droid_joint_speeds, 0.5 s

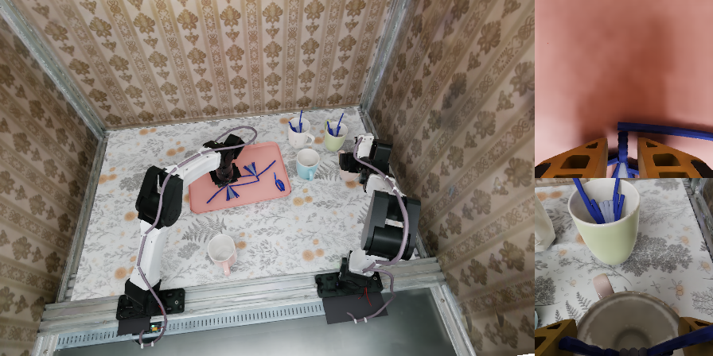R joints -23 85 44 4 -18 -10, 400 -397 119, 81 3 -58, 0 -100 -4, 63. L joints -37 131 104 -54 -9 -50, 406 65 16, 20 6 -98, 30 -95 1, 16. Camera -192 -49 961, 54 -4 -84, -10 -100 -2

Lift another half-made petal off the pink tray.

[-0.01, 0.00, -0.01, 0.01, 0.01, 0.00, 0.17, 0.00, 0.00, 0.00, 0.00, 0.00, 0.00, 1.00]
